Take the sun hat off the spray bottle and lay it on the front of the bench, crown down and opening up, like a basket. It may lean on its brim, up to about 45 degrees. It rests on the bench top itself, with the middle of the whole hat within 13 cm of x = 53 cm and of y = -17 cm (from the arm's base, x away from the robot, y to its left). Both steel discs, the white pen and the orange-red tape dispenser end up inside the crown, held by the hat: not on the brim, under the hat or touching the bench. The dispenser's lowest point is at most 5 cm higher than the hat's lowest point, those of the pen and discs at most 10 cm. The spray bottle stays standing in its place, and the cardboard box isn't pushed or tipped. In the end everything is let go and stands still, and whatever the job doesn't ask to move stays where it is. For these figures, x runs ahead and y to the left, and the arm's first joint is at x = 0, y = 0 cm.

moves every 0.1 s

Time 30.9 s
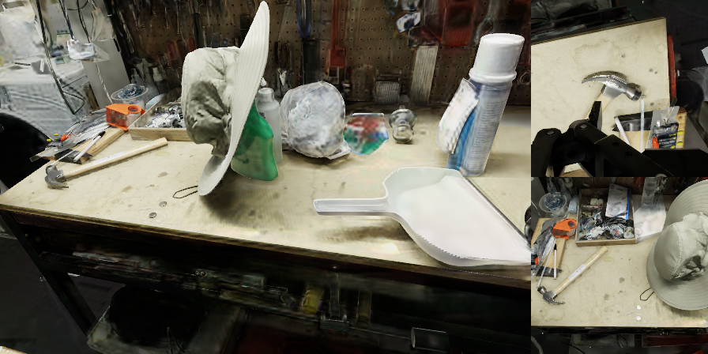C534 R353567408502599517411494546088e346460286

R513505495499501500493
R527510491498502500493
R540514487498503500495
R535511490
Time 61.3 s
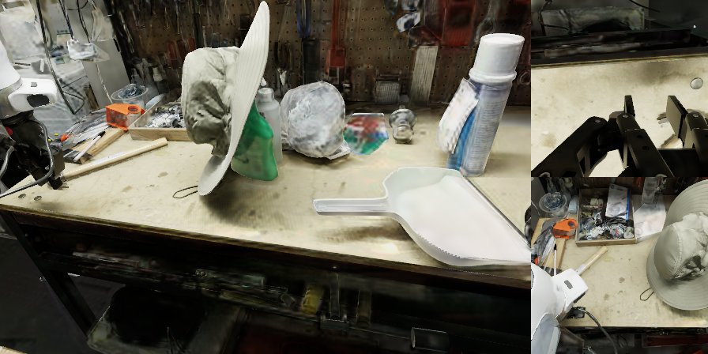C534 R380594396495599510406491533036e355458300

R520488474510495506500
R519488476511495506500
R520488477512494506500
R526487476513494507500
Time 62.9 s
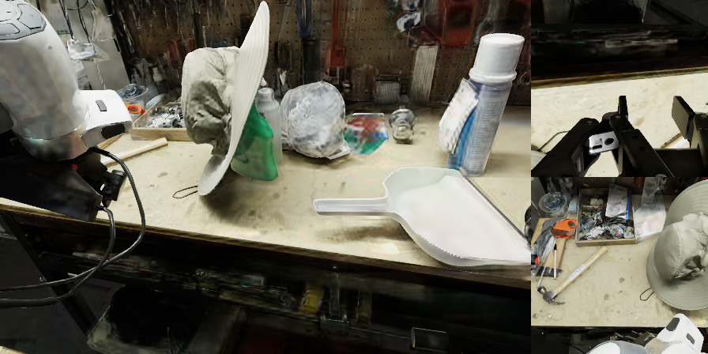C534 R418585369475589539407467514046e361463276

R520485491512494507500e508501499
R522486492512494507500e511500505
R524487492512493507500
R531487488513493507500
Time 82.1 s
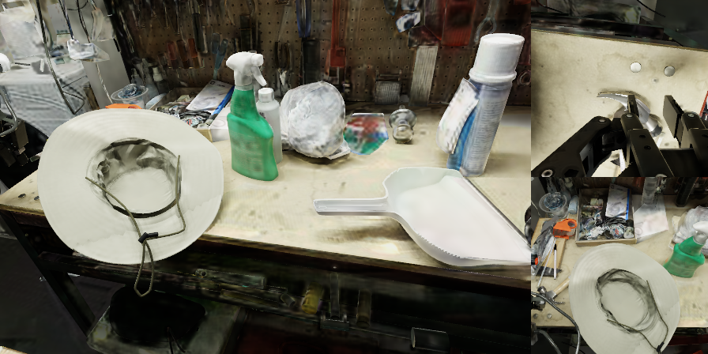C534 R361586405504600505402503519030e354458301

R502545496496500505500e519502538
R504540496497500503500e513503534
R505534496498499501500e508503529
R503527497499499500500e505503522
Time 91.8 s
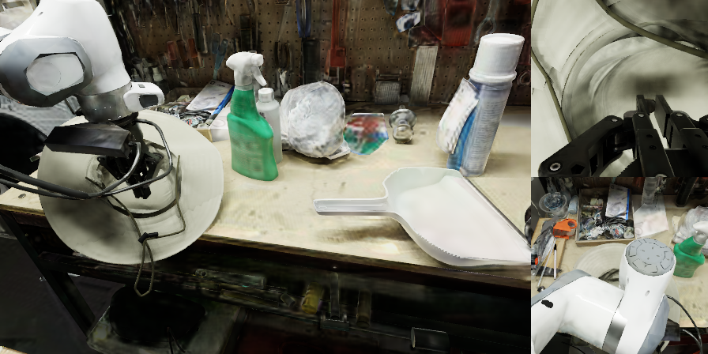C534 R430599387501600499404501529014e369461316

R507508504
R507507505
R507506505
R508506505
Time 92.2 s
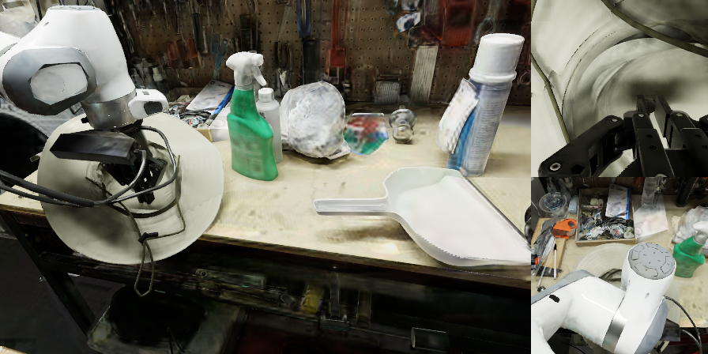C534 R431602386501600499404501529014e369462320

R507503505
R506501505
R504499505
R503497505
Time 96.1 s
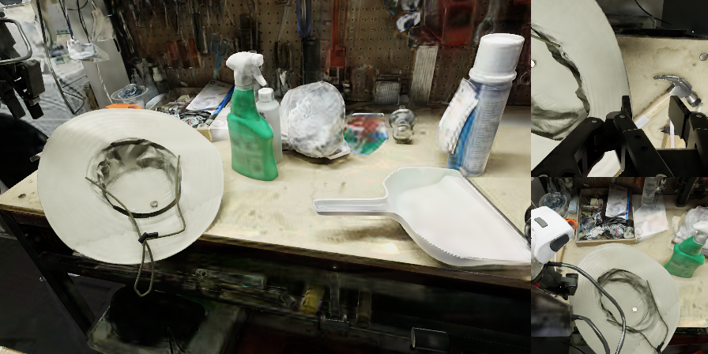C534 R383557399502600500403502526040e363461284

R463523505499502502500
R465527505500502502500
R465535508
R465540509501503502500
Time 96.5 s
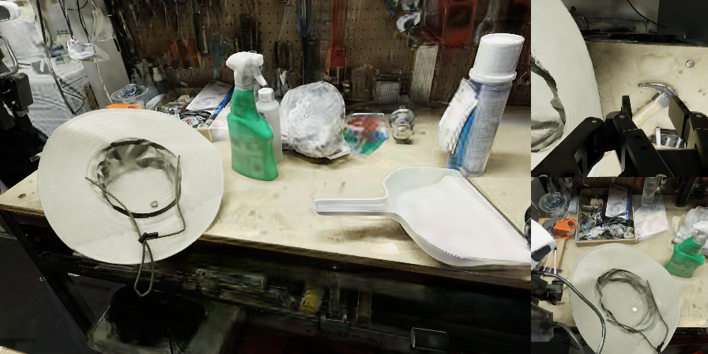C534 R375563400501600499403502526040e363460286

R465543510501503502500
R465545510501503501500
R465546510
R464546510
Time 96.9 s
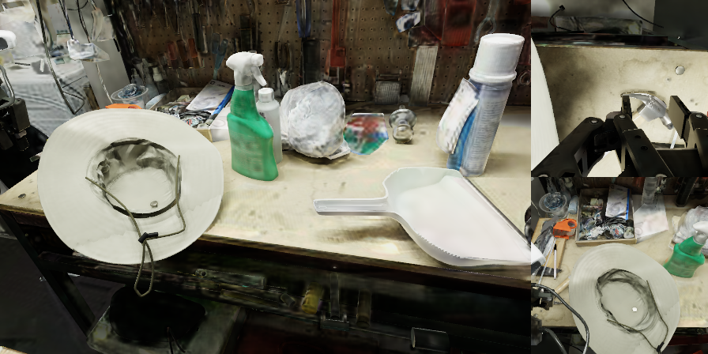C534 R367575402502600499403502526040e362459293

R464546510
R465545510500502502500
R467543509
R474533508500503502500
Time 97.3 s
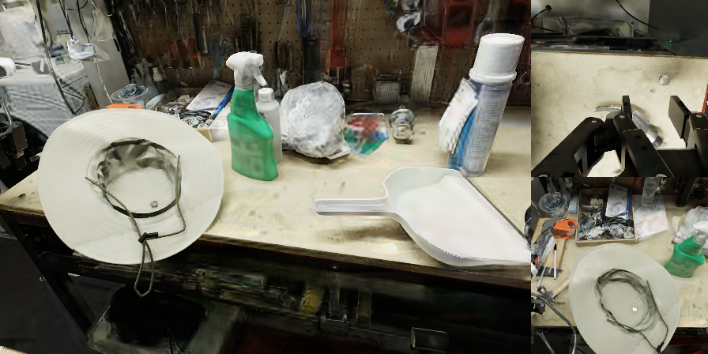C534 R359587404501600499403501526040e360459302

R479530506501503501500
R482527506501503501500
R484525504501503501500
R484522504501503501500
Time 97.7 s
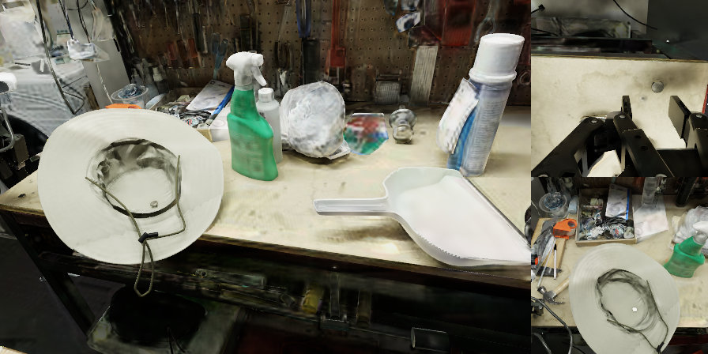C534 R355593405501600499403502526040e359459309

R486520503501503501500
R487517503501502501500
R487515502501502502500
R488514502502503502500
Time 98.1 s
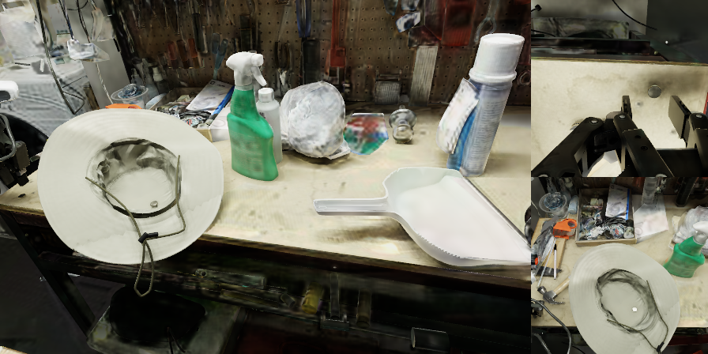C534 R354597405501600499403502526040e358459313

R488514502502502502500
R489513502
R489511501
R490508501
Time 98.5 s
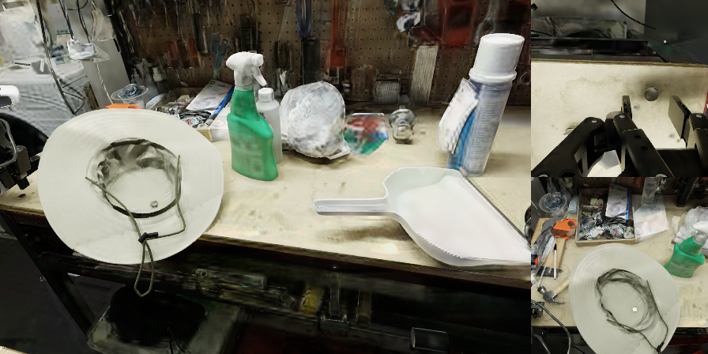C534 R353600406501600499403501526040e357460315

R491506501
R492505501
R492504501
R492504501
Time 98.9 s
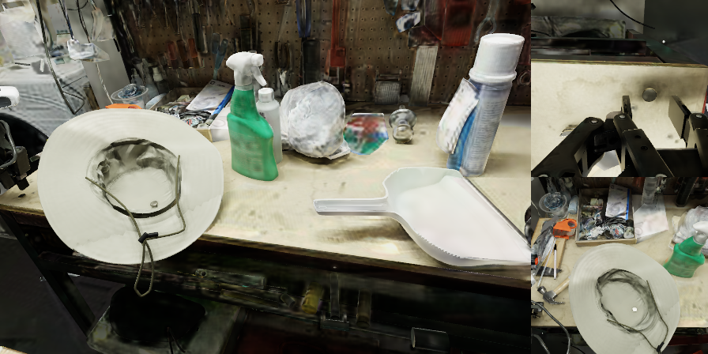C534 R352600406500600500404500526040e357460315

R494504500
R497504500
R500502500
hold
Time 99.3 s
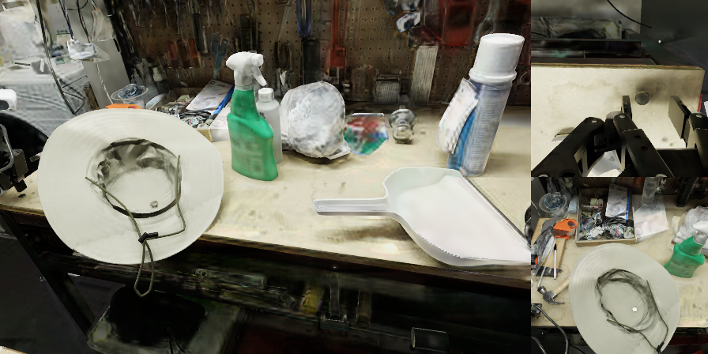C534 R350601406500600500404500527040e357460316

hold
hold
hold
hold
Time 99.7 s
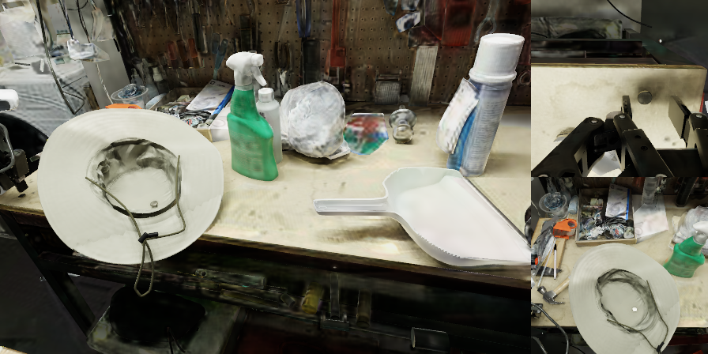C534 R351601406500600500404500528040e357460316

hold
R500504500
R500508500
R500508500
R500511499
R500511500
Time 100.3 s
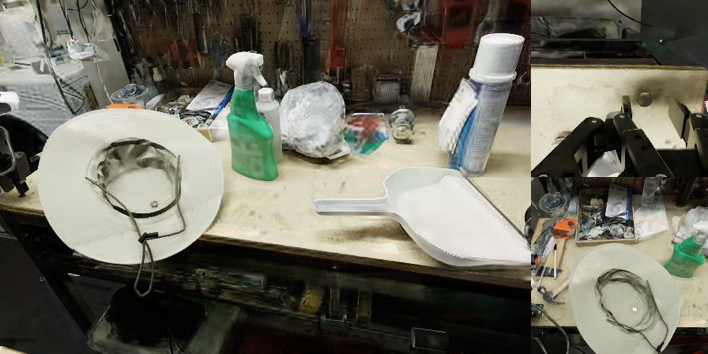C534 R351602406500600500404499528040e356460317

R500511500
R500510500
R501510500
R501509500
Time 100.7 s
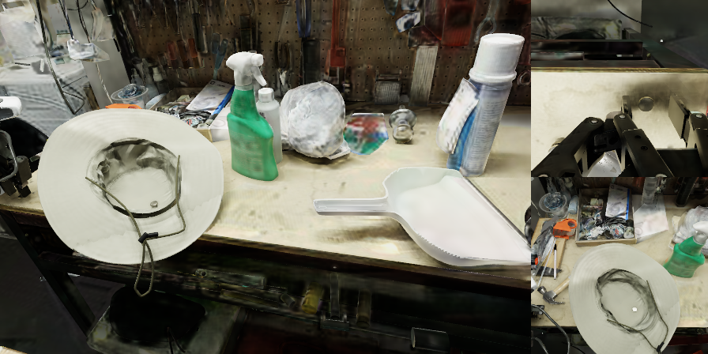C534 R351605406500600500404500528040e356461320

R501508500
R500507500
R500506499
R500504499499499500489
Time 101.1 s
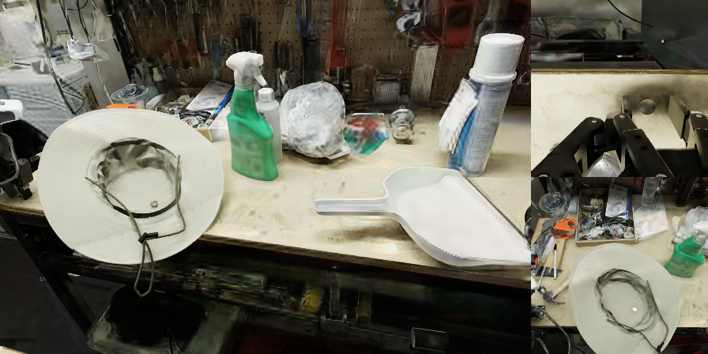C534 R351607406500600500404500529039e355461321

R500503499499499500489
R500503499499499500491
R500504499
R500504499
R500504499
R500504499
R500504499
R500504499
R500504499
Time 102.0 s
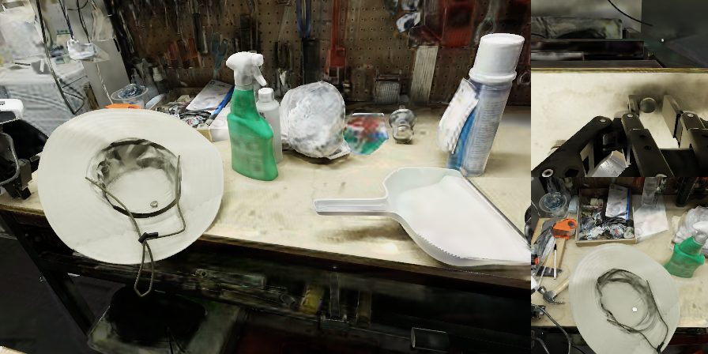C534 R351606406500600501404500529029e356461321

R500504499499499500471
R500504499499499500471
R500502498499499500474
R500500500500500500500
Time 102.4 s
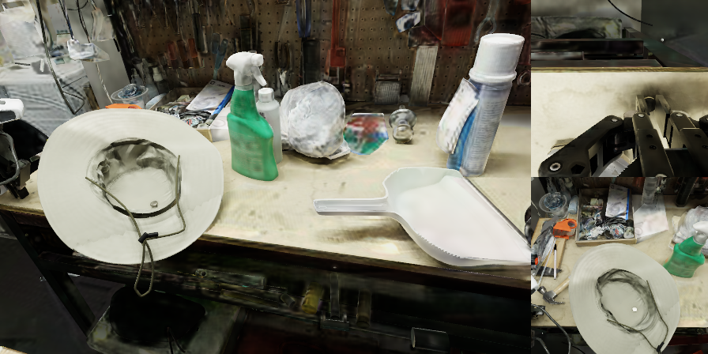C534 R351606406500600501404499529014e356461321

R500500500500500500504
hold
hold
hold
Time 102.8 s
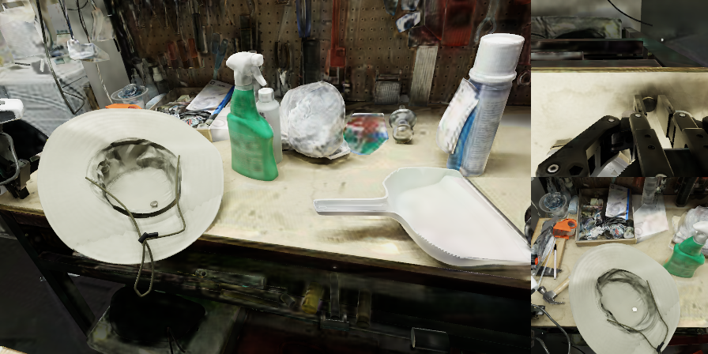C534 R351606406500600501404499529018e356461321

hold
hold
R501500500500500500482
R501501500500500500482
R500501500500500500485
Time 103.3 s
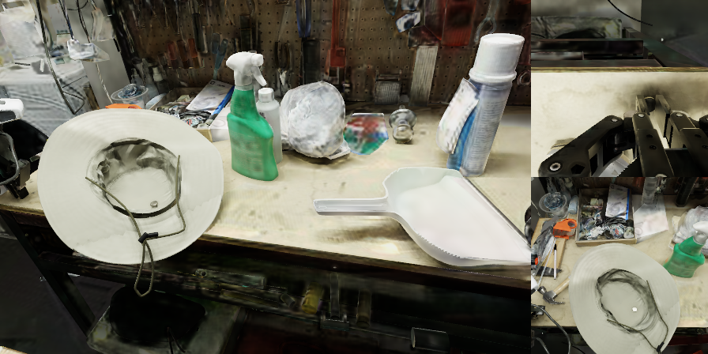C534 R351606406500600501404499529014e356461321

R500501500500500500486
R500501500500500500486
R500501500500500500486
R506480499
R511459498
R523442496
R535428494
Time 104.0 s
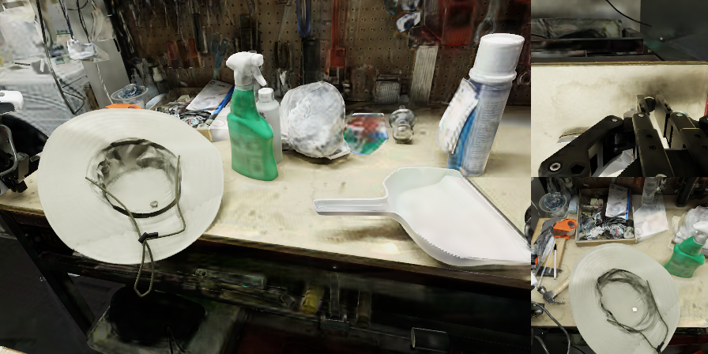C534 R353600407499600500405499530014e357460316

R546423491
R538441490
R539443488
R541444487500498498490
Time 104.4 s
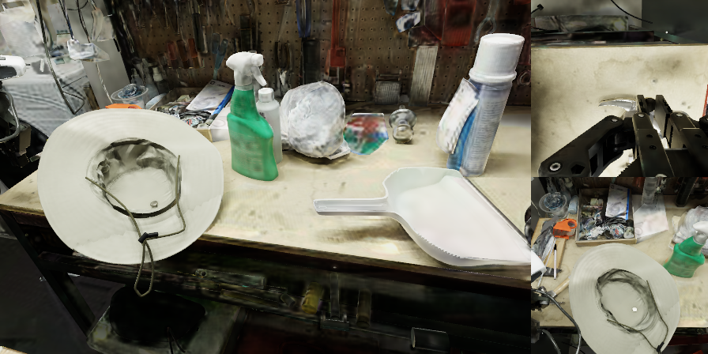C534 R363584405497600501405497531014e362459301

R547439488499498497490
R554436488500498497490
R557436487500498497490
R557447486500498497490
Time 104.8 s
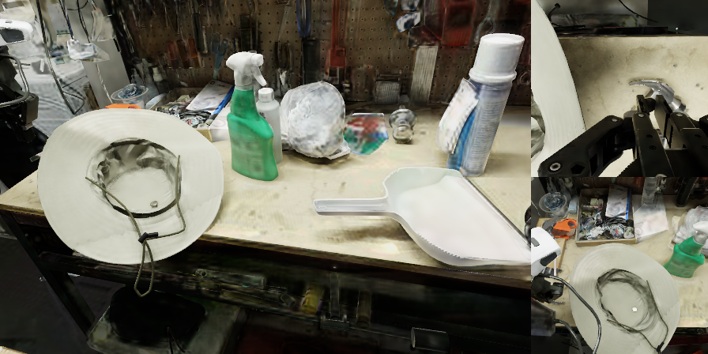C534 R375569404497600501405497530014e364459292

R556458486499498497490
R550469486499498497490
R551482487498498496490
R553491487498498496490
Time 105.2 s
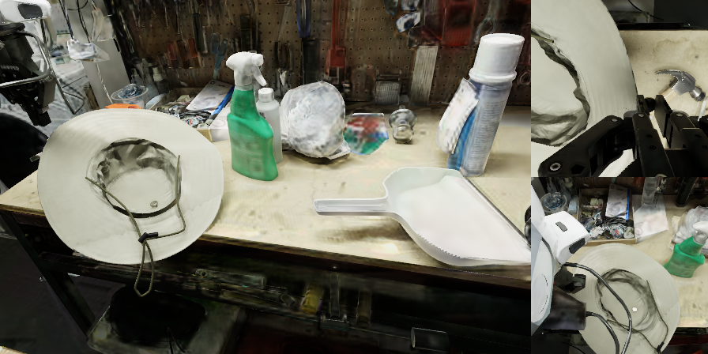C534 R388562401497600502405496530014e365460288

R551496487498498496490
R551505487498499496490
R550513489498499496490
R547517492498499496490
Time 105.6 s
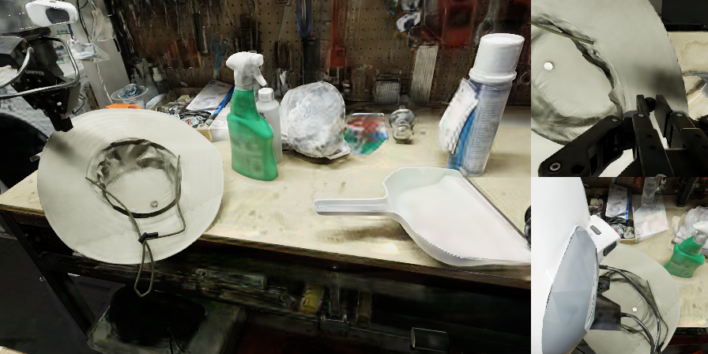C534 R400565398496600501405496530014e366460289

R546524495499498496490
R544528496499498496490
R542531496499498496490
R541534495499499496490
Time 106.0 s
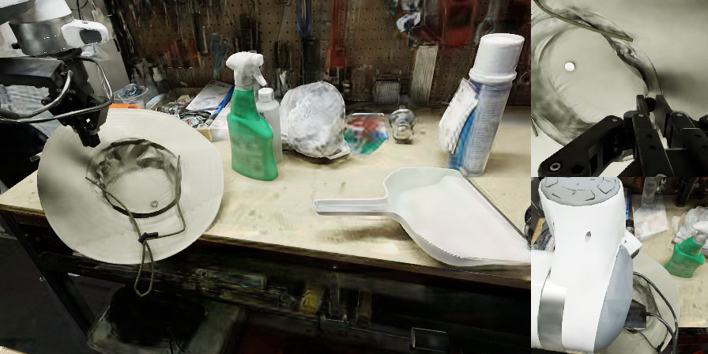C534 R411574396498600500404498529014e367460296

R539535494499499497490
R538535494
R537535495
R536535496
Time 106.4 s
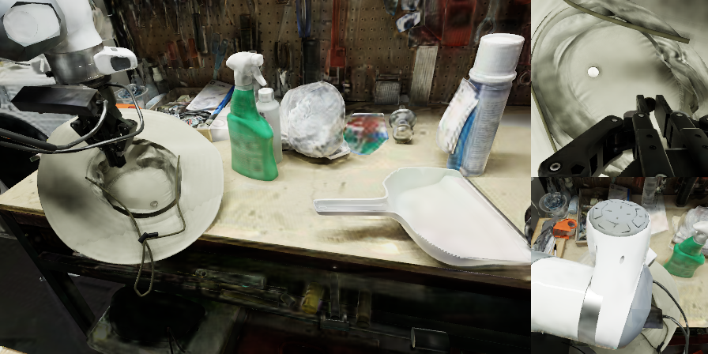C534 R420585394499600500404499529014e368460306

R534533497
R527524498
R523520500
R520516502
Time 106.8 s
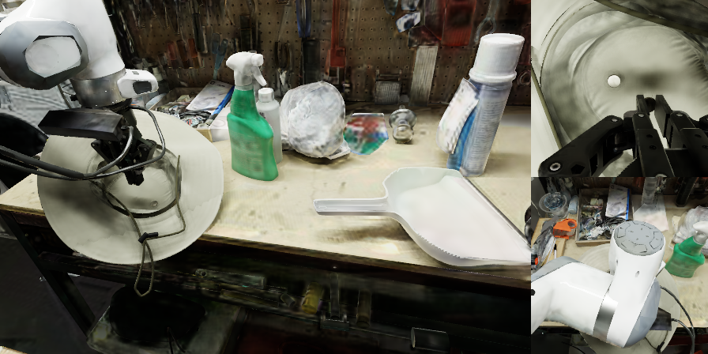C534 R426595393499600499404499529014e368461316

R518514502
R517512502
R515510501
R514507502
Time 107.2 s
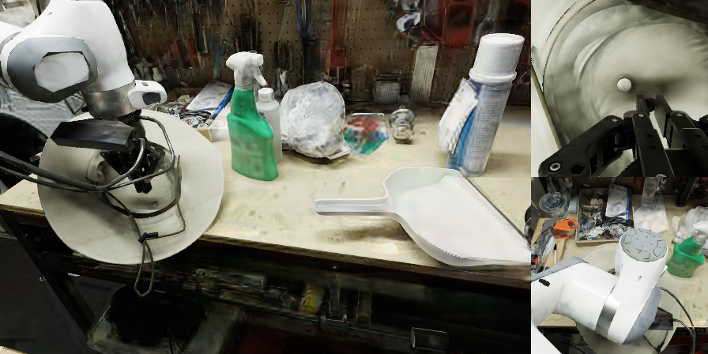C534 R429600392499600499404499529014e368462322

R513506502
R512505502
R512504502
R511504502
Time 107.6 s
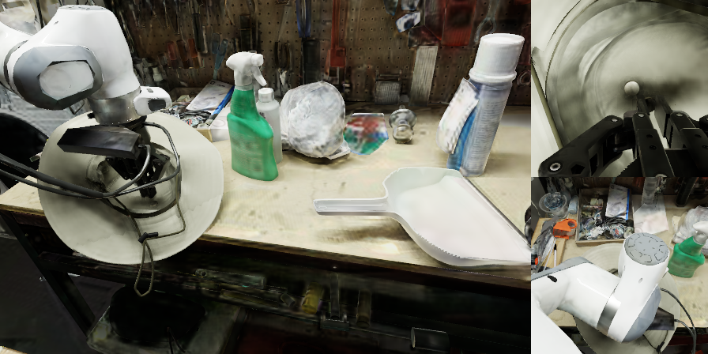C534 R430603392499600499404500529014e368463325

R510501502
R508499503
R507496503
R506495504
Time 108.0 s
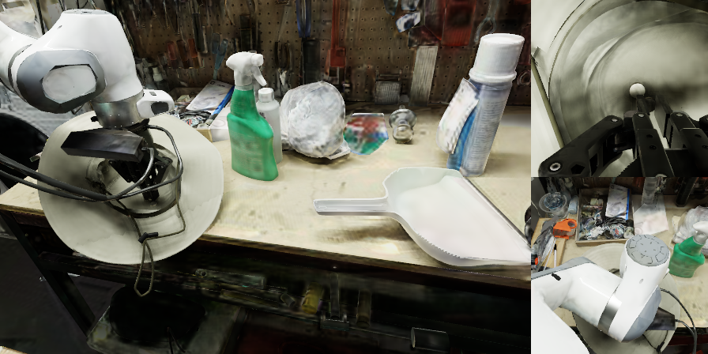C534 R431604392500600499404500529014e368464327

R505495504
R505495503
R504496503
R502497502
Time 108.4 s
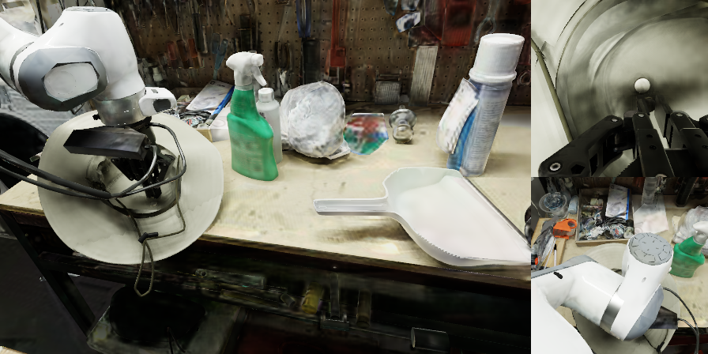C534 R433603393500600499404500529014e369464327

R500498501
hold
R498500500
R498500499
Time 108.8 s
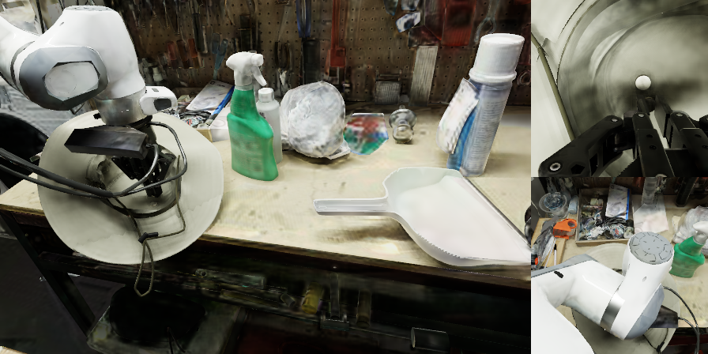C534 R433603393500600500404500528014e369464327

hold
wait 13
R500499500501500500514
R500499500501500500508
R500499500501500500508
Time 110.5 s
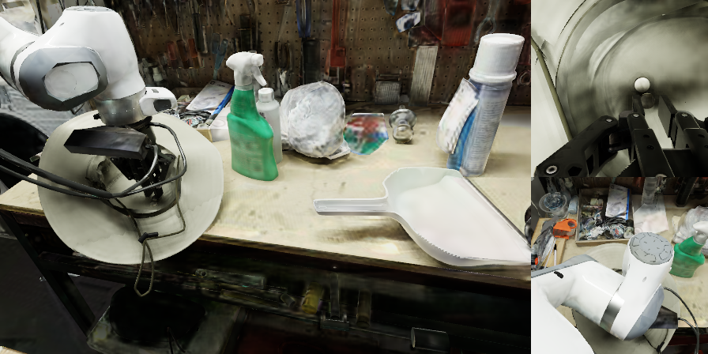C534 R433603393500600499404500528021e369464327

hold
hold
hold
hold
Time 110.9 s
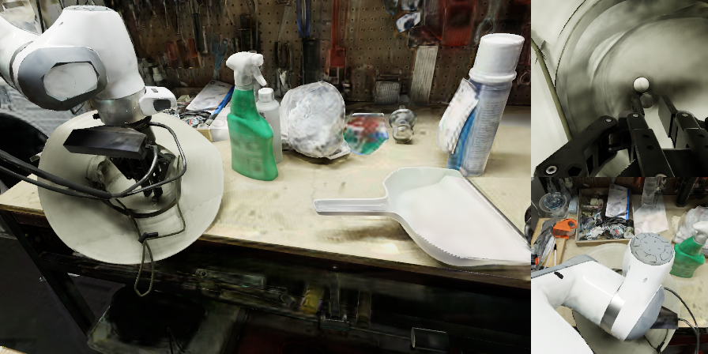C534 R432603393499600500404499528022e369464326

hold
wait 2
R496480506500499499500
R490461511500498499500
R478447522
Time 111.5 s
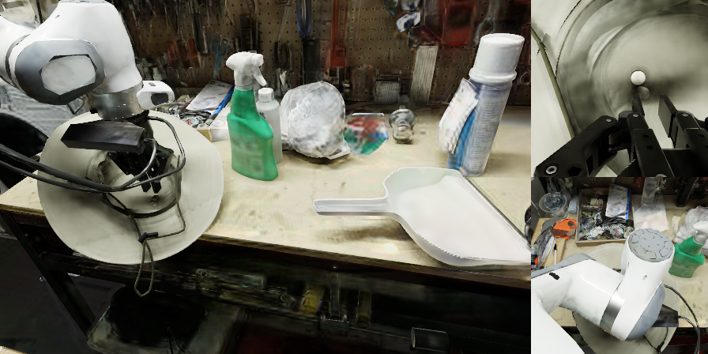C534 R431598394500600501404500526022e368463323

R467440531499498500500
R460440537499498500500
R458443539498498499500
R459447539497498498500
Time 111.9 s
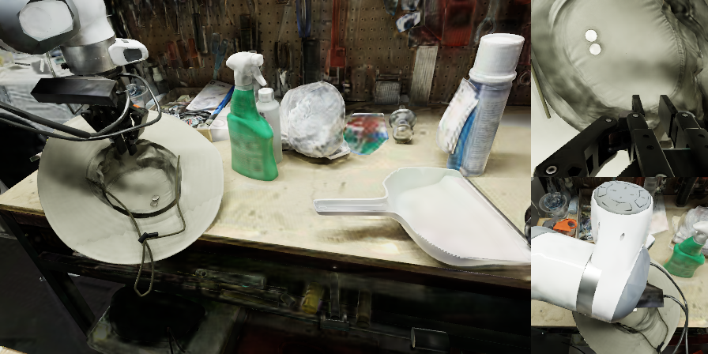C534 R420581406498600504403497522022e367460313

R461450539496499497500
R462451539495499497500
R463451539495499497500
R467458537495499496500
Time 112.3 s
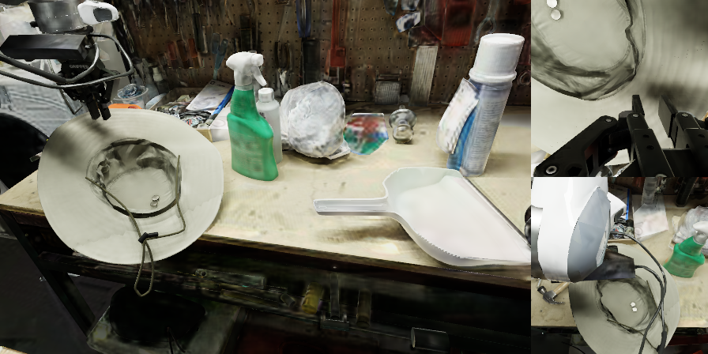C534 R407566418497600504402496518022e365460311

R471466534496500496500
R476476529496501496500
R476490530495501497500
R474502533495501497500
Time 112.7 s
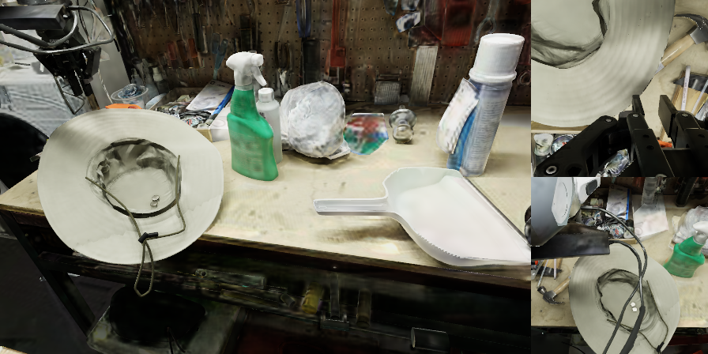C534 R398557426498600504401497516022e364460313

R479508529495501497500
R478520529495501497500
R478529529495502497500
R478534530496502498500
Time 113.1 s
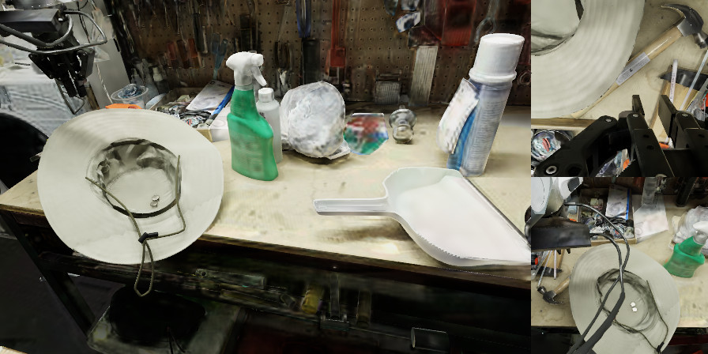C534 R391561432498600502401497514022e362461319

R478539533497502497500
R479542534498502497500
R479544535498502497500
R484535528498502497500
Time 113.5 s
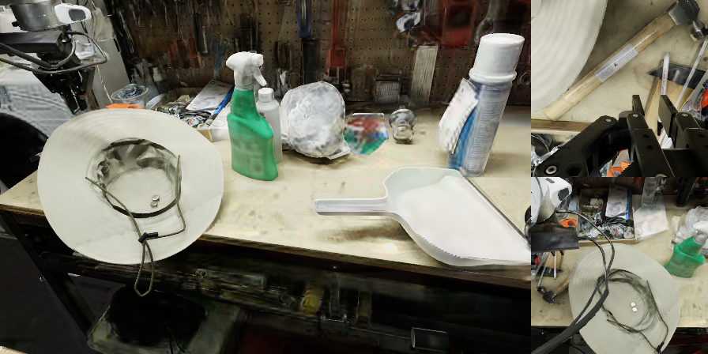C534 R385571438498600501401498513022e359463328

R484535528498502497500
R482536529499502498500
R480538531
R483534527
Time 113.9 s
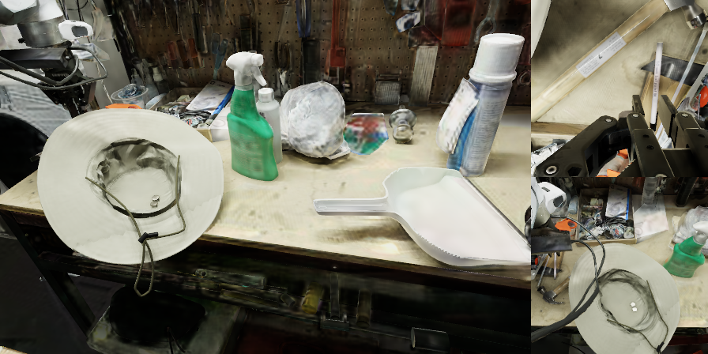C534 R380580444498600501401498512022e357466336

R486534524499501497500
R489531521499501497500
R490529519499501498500
R491526517
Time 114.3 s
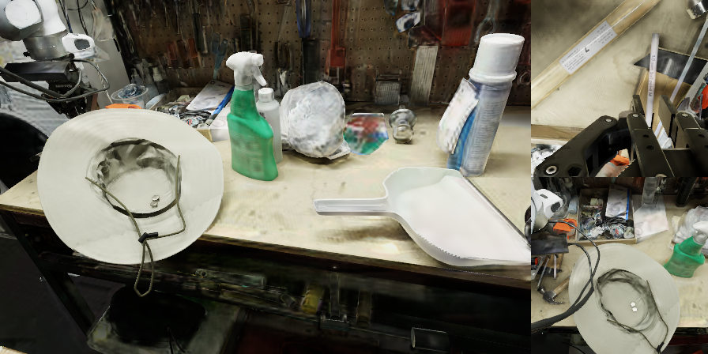C534 R377586447498600501401498512022e355469341

R492523515
R493521514
R494519513
R494518513
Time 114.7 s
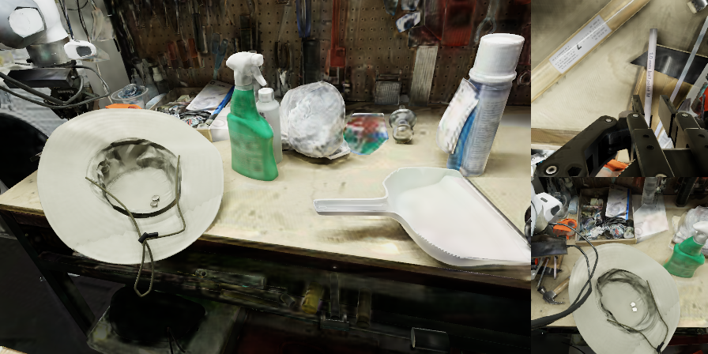C534 R376590449498600501401498512022e354471344

R494518512
R494519512
R495516511
R496514510
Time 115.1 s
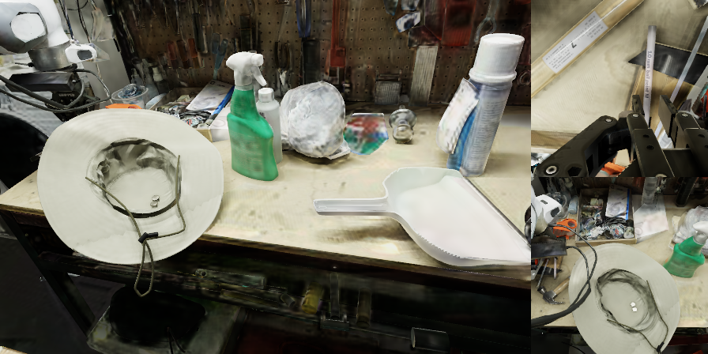C534 R376592450498600501401498512022e353472346

R496512510
R496510509
R496510509
R497509508
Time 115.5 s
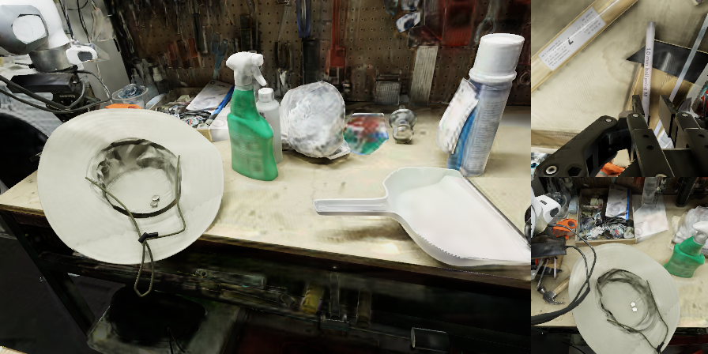C534 R375593450499600500401499512022e353472347

R498507506
R499504504
hold
hold
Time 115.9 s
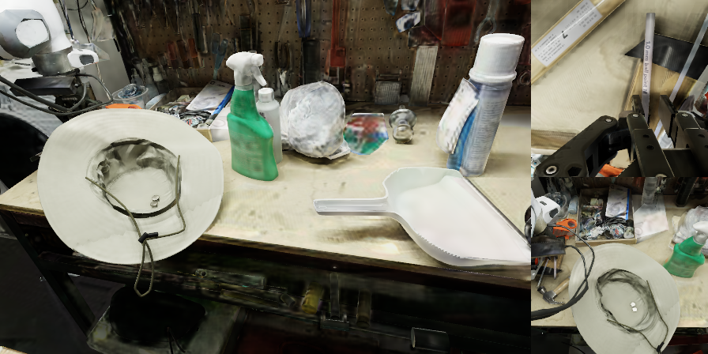C534 R375596453500600500401500513022e352474349

R500497498
R500498497
R500498497
R500498497
R500498497
R500498497
R500498497
R500498497
R500498497
R500499497
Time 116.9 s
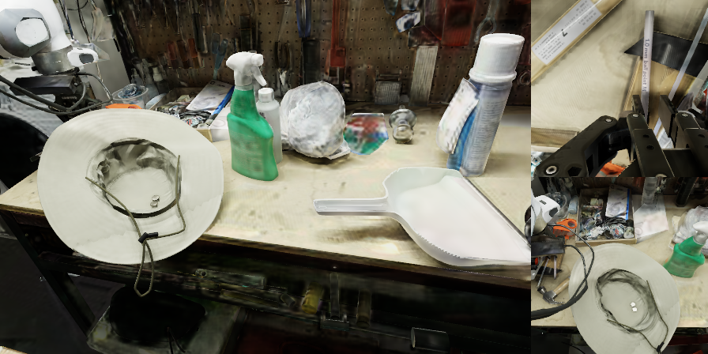C534 R375595453500600500401500513022e352474349

R500500496
R500500497
R500500497
hold
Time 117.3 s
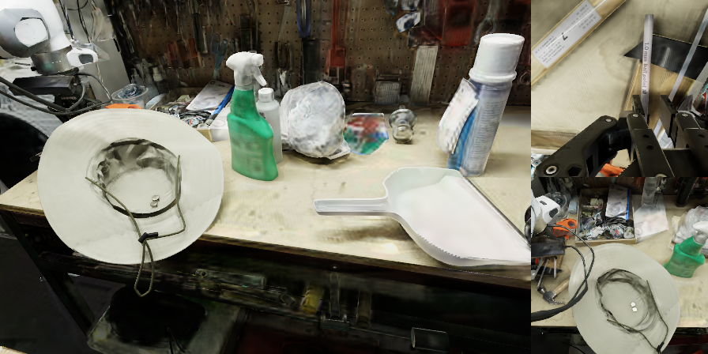C534 R375595452499600500401499513022e352474349

hold
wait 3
R500506500
R500510499
R499511499500499499500
